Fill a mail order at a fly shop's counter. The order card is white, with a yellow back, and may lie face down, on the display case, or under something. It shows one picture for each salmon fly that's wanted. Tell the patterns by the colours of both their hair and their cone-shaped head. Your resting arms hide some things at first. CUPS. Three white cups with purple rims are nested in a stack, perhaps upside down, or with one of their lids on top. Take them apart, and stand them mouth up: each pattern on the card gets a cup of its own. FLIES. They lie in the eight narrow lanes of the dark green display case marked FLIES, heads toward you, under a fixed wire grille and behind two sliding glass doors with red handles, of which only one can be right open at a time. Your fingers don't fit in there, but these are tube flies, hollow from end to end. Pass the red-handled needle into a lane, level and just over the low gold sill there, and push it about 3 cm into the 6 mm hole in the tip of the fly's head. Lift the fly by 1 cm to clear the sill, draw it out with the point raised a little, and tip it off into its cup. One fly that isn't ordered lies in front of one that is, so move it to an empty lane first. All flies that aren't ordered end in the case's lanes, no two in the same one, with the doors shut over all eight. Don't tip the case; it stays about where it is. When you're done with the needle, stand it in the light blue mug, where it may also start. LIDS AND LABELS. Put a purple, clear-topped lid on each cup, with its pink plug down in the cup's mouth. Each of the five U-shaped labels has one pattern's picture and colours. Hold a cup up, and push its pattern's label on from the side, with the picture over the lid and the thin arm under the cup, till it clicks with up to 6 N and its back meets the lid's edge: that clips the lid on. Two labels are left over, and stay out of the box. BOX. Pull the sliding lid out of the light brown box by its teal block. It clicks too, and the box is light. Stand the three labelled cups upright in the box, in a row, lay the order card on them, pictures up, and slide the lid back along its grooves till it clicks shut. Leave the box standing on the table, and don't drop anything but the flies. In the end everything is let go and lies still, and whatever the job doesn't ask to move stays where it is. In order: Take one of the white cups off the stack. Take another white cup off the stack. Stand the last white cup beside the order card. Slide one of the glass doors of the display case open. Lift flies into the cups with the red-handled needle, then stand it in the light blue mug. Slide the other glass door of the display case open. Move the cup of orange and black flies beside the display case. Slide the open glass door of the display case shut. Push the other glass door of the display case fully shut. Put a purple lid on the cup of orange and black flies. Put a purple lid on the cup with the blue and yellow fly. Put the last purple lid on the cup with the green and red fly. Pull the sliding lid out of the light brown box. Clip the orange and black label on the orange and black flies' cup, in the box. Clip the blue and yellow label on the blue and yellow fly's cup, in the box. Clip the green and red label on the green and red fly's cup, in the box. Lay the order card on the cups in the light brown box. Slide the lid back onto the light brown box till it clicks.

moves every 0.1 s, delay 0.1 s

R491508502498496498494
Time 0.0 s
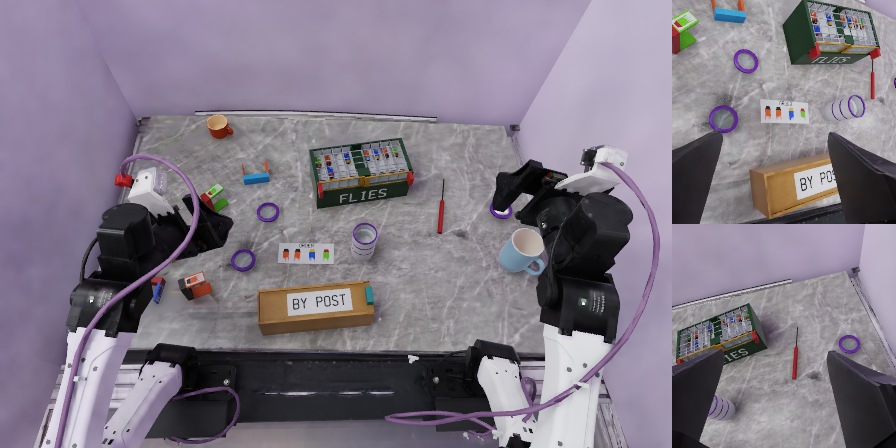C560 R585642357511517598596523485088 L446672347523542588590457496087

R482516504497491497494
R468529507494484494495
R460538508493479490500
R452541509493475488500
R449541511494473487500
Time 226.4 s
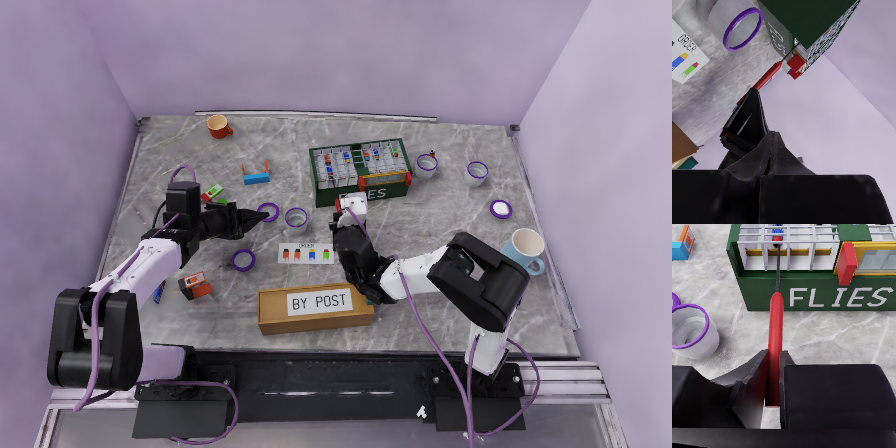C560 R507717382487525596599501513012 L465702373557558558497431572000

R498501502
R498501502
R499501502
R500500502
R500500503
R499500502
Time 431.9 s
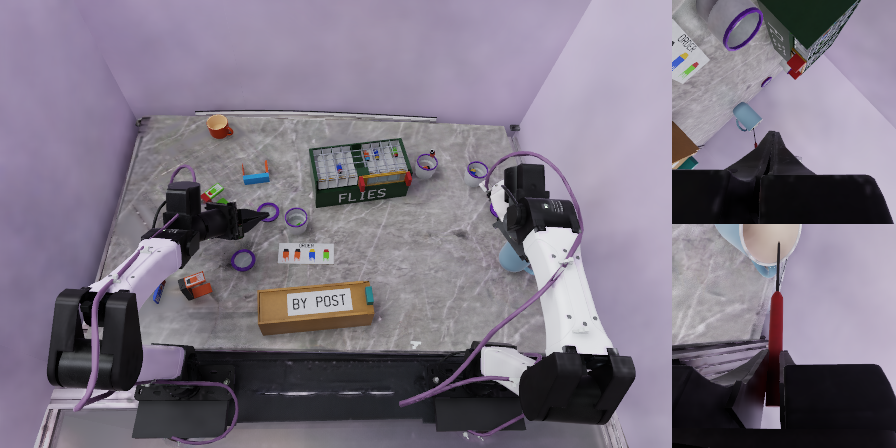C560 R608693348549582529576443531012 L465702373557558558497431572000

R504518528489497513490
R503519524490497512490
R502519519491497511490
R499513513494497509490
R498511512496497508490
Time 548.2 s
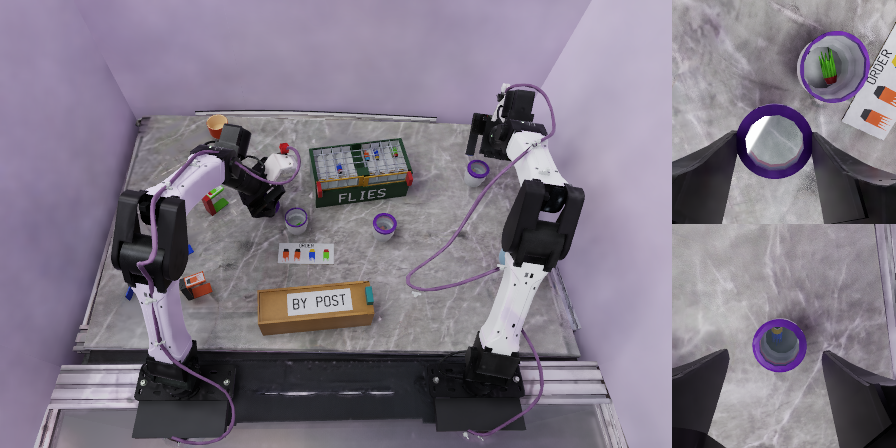C560 R603713432513576563598500480080 L466724390552581527544501410059

L531481505507478493490
L526476512510480493490
L523474514511483492490
L522473512511486492490
L522473512511489492490
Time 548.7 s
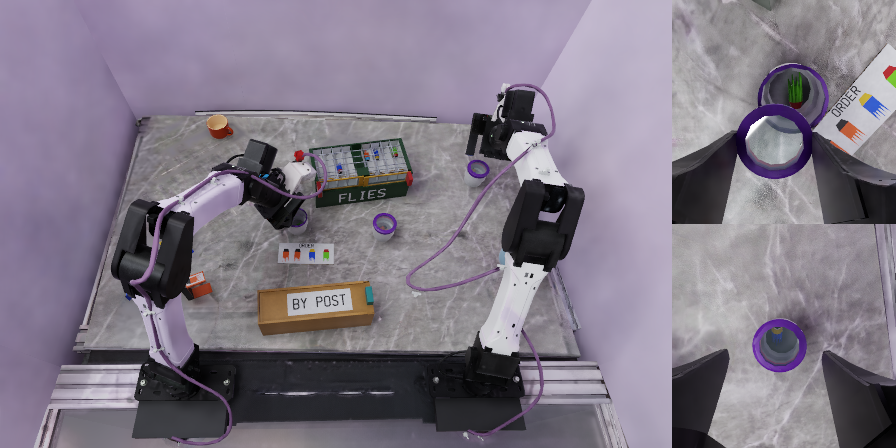C560 R603713432513576563598500480080 L473726386543583535561502421059

L519474513510492492490
L519475512510493492490
L519475511510494492490
L520475509510494492490
L520474509510494491490
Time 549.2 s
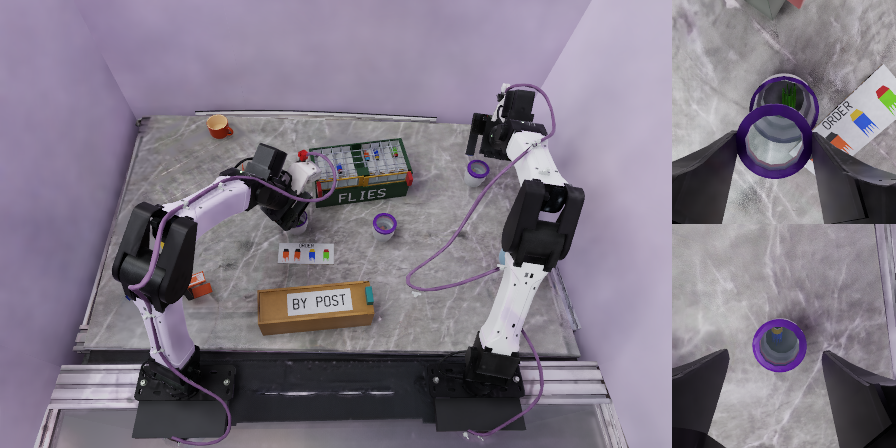C560 R603713432513576563598500480080 L476726385539583540568504427059

L518474511510496491490
L515474513510497491490
L514474513510499491490
L513475513509500491490
L514475512509500491490
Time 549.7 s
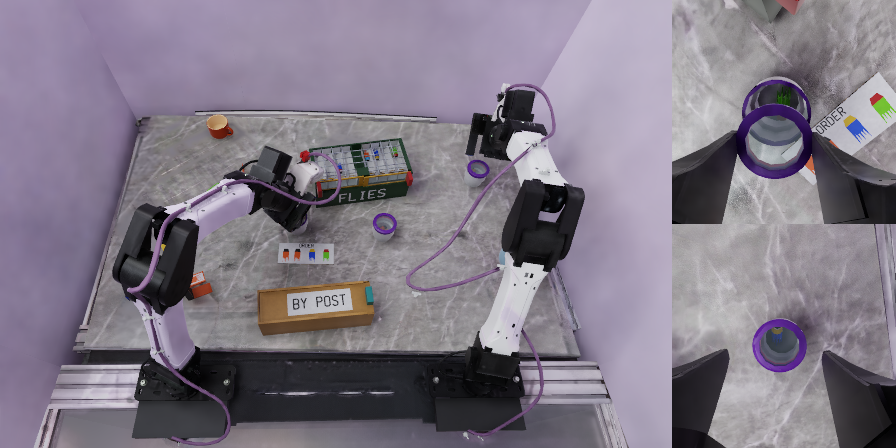C560 R603713432513576563598500480080 L477726385537583543572504430059

L514475512509500491490
L513476511509501492490
L512481509507501493490
L509490506504502495490
L506499502501501497490
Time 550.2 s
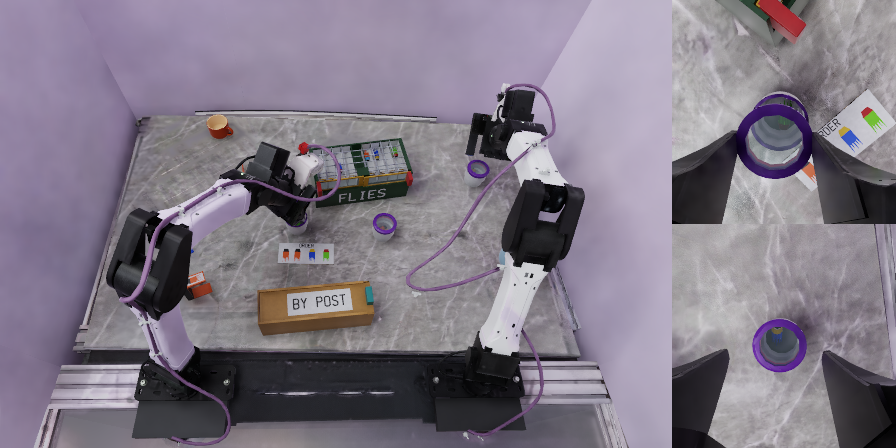C560 R603713432513576563598500480080 L480719388542576549572505431059

L502503500
L500504499
L499504499
L499504499
L499504499
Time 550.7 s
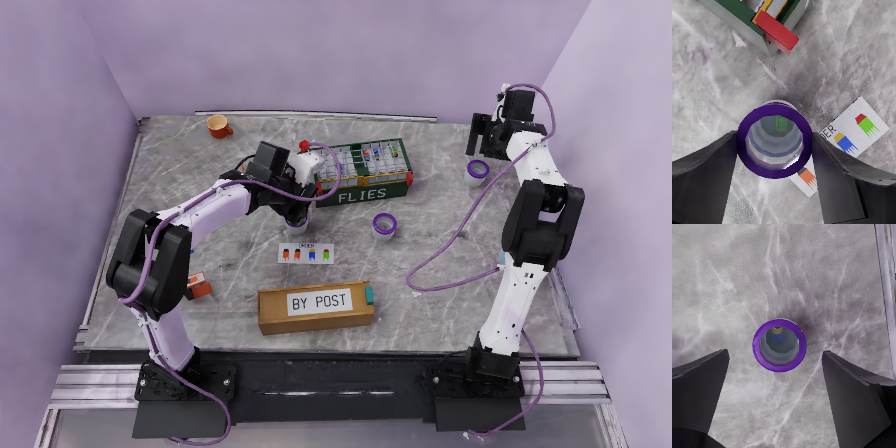C560 R603713432513576563598500480080 L481719388543575549572504431060

L499504499
L499504499
L499504500
L499504499
L499504499
L499503500
L499503500
L499503500
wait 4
L499503500501500500490
L499507500
L498509500502500499490
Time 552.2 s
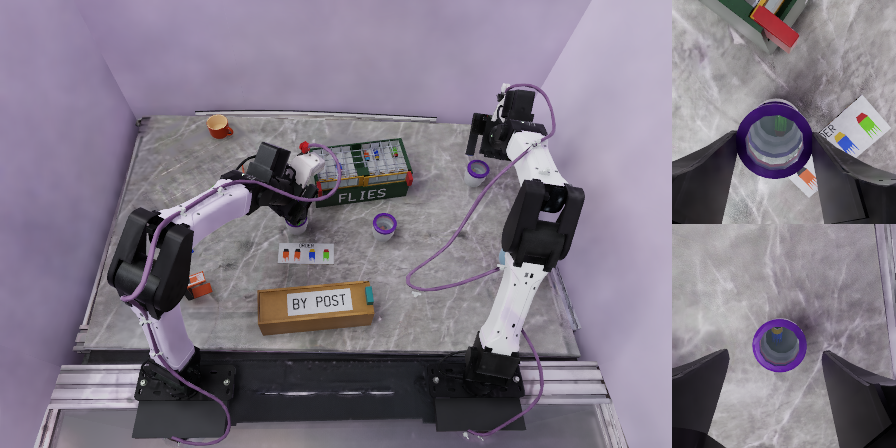C560 R603713432513576563598500480080 L481720387543576549572504431060

L499509502503500499490
L500507504504500498490
L501503506505500498490
L501503507504500498490
L501504506504500499490
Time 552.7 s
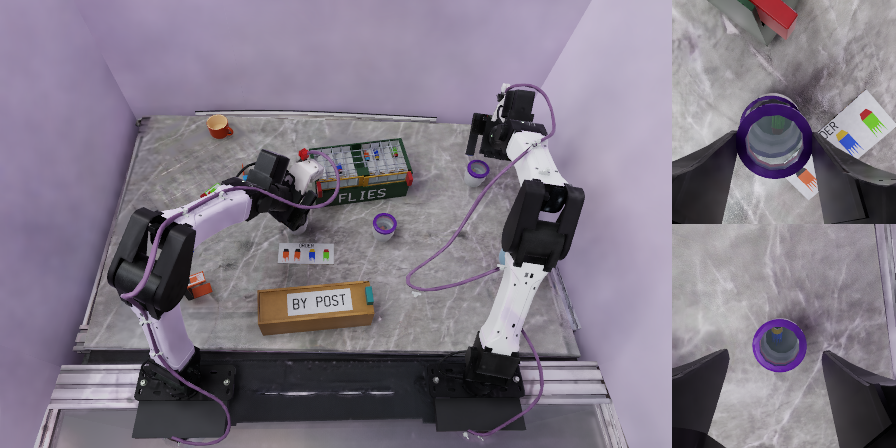C560 R603713432513576563598500480080 L480724386543576548572504431060

L501502506503500499490
L501502505503500499490
L500501505
L500500505503500499490
L500500504
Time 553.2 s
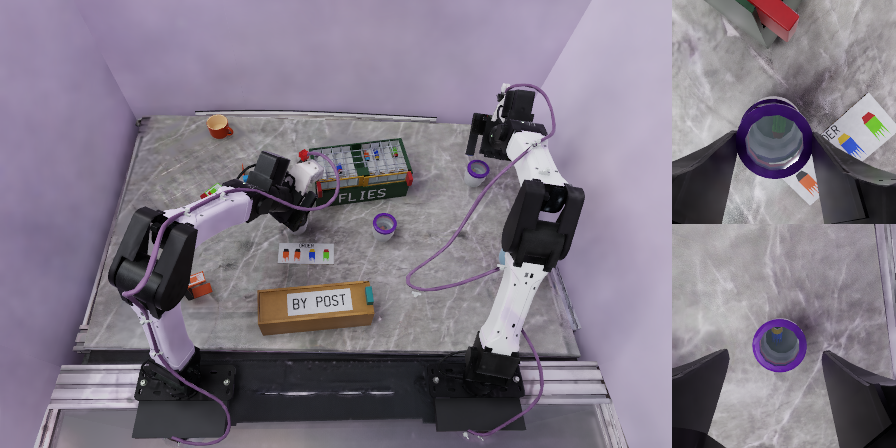C560 R603713432513576563598500480080 L481725387543576549572504431060

L500500504
L500500503
L500499503
hold
hold
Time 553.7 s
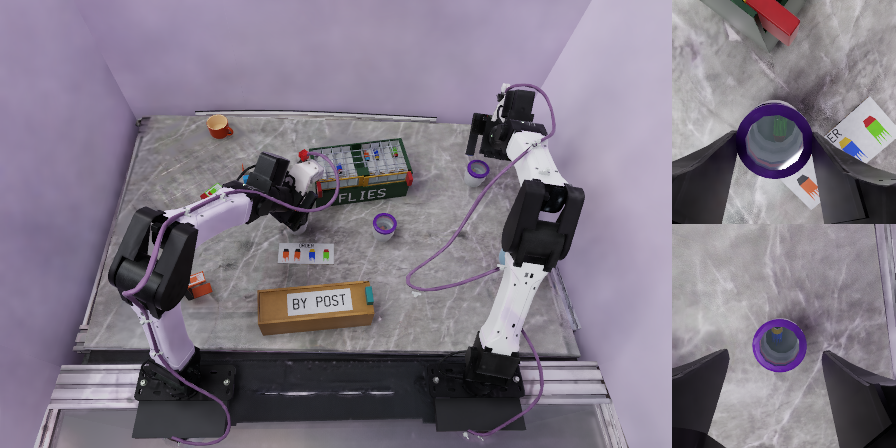C560 R603713432513576563598500480080 L481725387544574551572505431060

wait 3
L499501500
L499502500
L499503500
L499504500
L499503500
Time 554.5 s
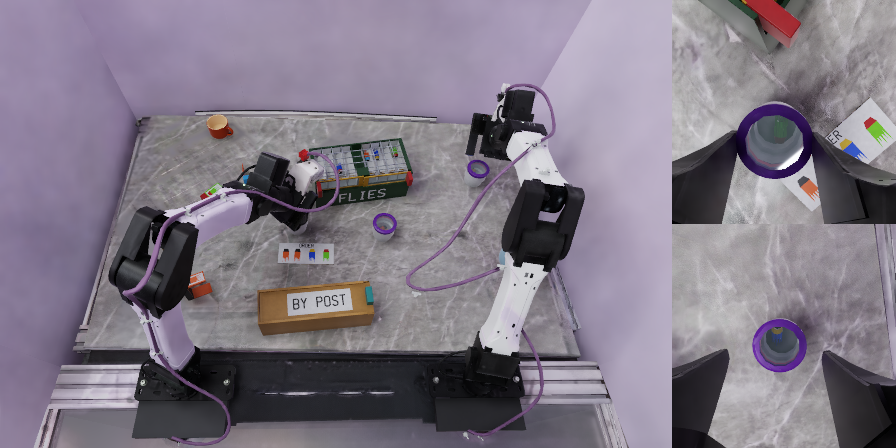C560 R603713432513576563598500480080 L481725387544574551572505431060

L499502501
L500501501
hold
hold
hold
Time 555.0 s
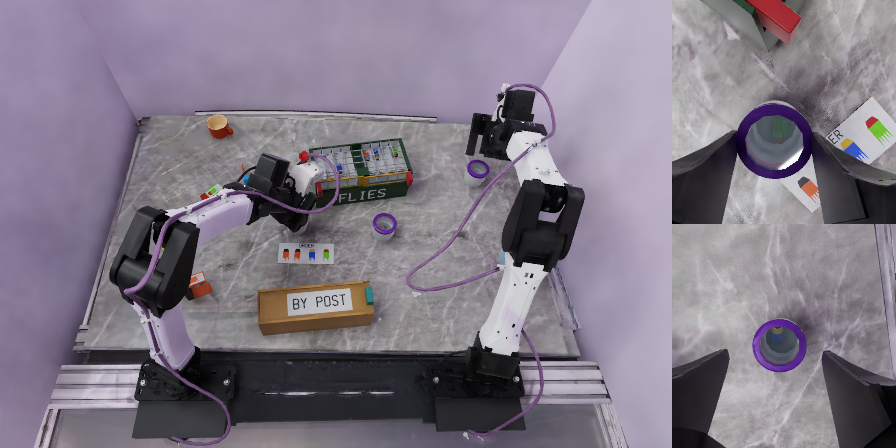C560 R603713432513576563598500480080 L481726387544574550572505431060

hold
L500500501500500500522
L499500500500500500522
L500500500500500500521
hold
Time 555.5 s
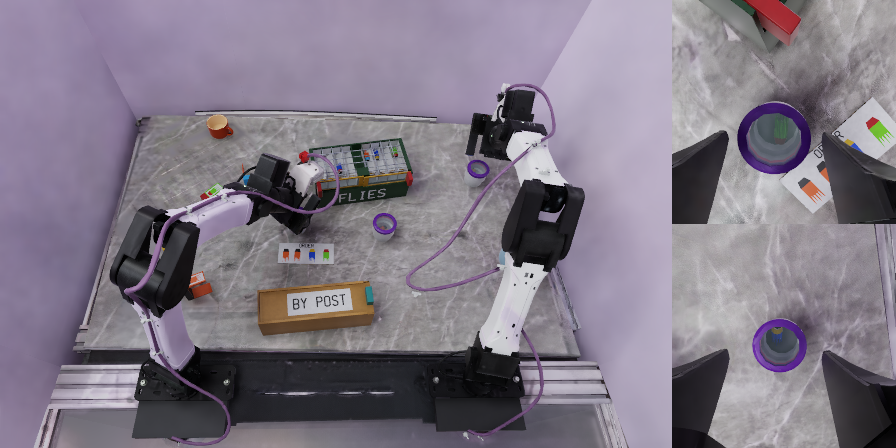C560 R603713432513576563598500480080 L481726387544574551572505430081

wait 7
L499489500
L499479500
L499467500
L500454502
L501455504
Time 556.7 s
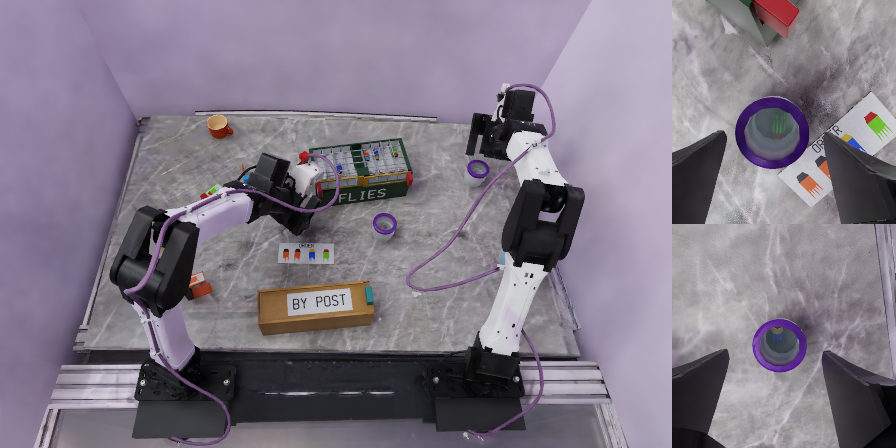C560 R603713432513576563598500480080 L481724387543576548572504430081

L500463502503500498500
L499476499
L499483499
L500484500
L501483501
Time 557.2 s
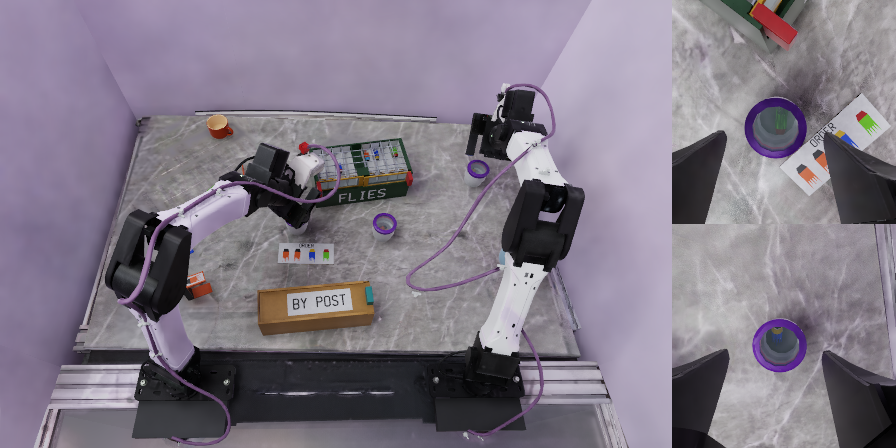C560 R603713432513576563598500480080 L480719387543576549572504430081

L501483502
L502484503503500498500
L502489503
L501497501
L500503500
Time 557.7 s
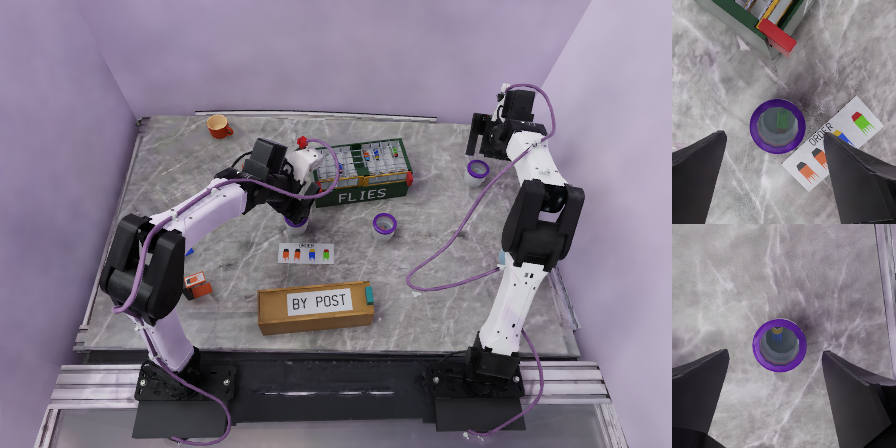C560 R603713432513576563598500480080 L481714388545573551572505430081

L500504499
L500504499
L500504500
L500504500
L500504500
L500503500
L500504500
L500504500
L500504500
L500503500
L500503500
L500503500
L500503500
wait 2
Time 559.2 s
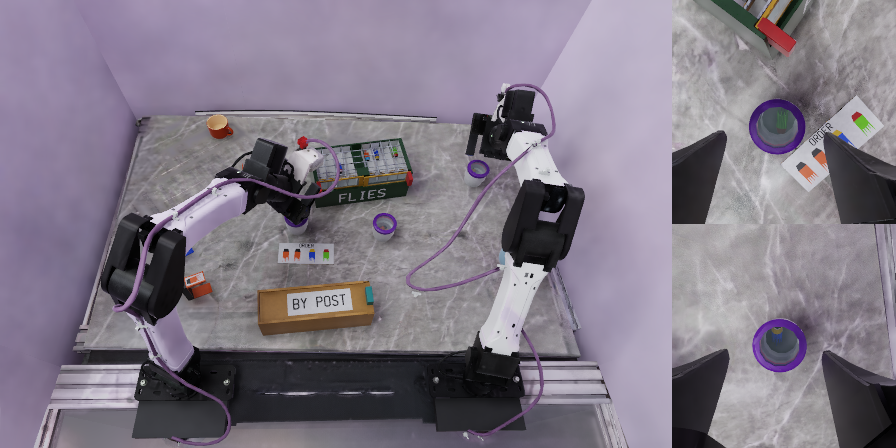C560 R603713432513576563598500480080 L481715388544574550572505430081

hold
hold
R496499496499499500460 L501497492500503501507
R492498491498499500460 L502495484500505501507
R485496483497498500467 L501490470499509502505
R481493475495498500495 L501486457499513502500
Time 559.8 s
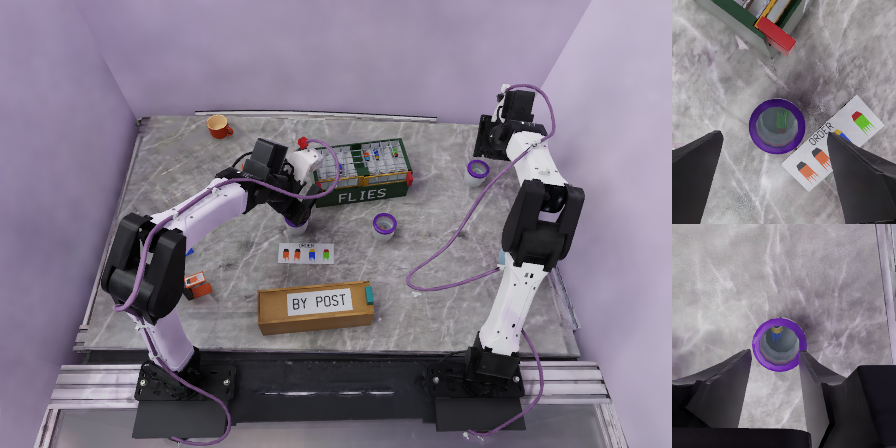C560 R603714431513577562598500480041 L481715387544574550571505430087

R474487470495497500500 L500480447499516502500
R471484470495497499500 L502478443499518502500
R472487468494498499500 L502481442498519503500
R481493475495499499500 L500491455497515503500
R482496471493500499500 L499498453496515504500
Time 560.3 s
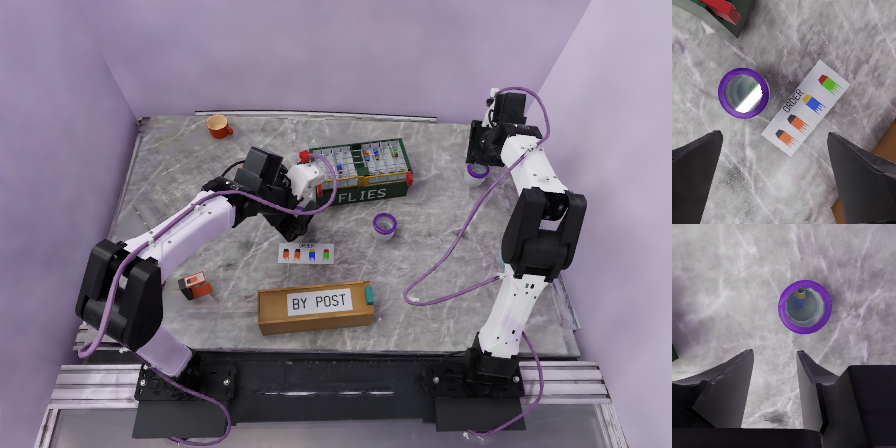C560 R593709421509580560599499485038 L481707371551575542557506418087

R480497467492500499500 L498502450496515504500
R475495461491499499500 L498501441496517504500
R476493466493499499500 L499498449497515503500
R477492466493499499500 L499499450498516502500
R478493464492500499500 L498505450498516503500
